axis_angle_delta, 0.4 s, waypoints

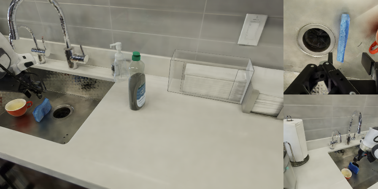R 583 110 -40, 24 3 -97, -16 99 -1, 55. Camera 72 -582 494, 76 24 -60, 30 -95 -1

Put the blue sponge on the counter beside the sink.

position: 0.6 0.3 -5.3; rotation: 0.26 -0.04 -0.96 2.2; gripper: 5.5
